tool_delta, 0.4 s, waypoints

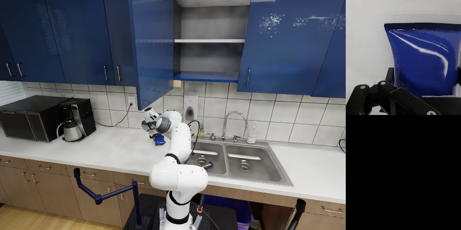R -129 842 1358, 23 96 18, -95 26 -18, 88. Camera 1069, 0 40 92, 100 0 0

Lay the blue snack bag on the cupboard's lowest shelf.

R500499499501500500500
